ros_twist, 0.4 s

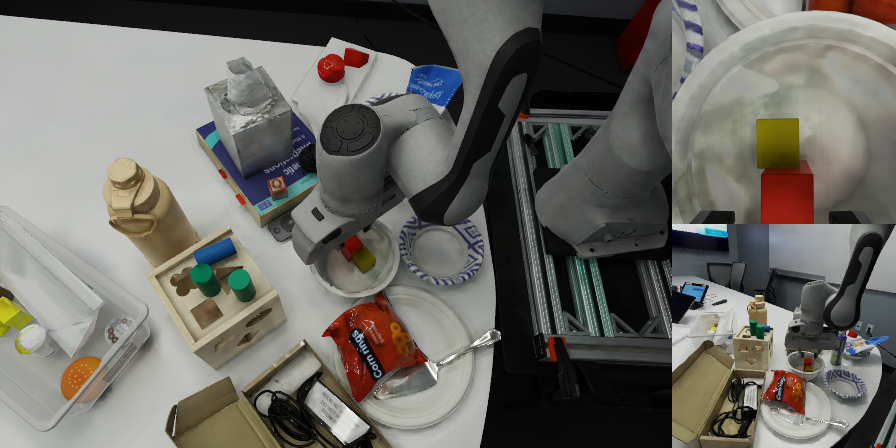R 396 81 76, -4 -2 -100, 77 64 -4, 43. Camera 410 420 777, 2 -45 -89, -100 -5 1

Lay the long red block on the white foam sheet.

twist: {linear: {x: -0.004, y: 0.000, z: -0.046}, angular: {x: 0.00, y: 0.00, z: 0.00}}
gripper: {position: 0.044}
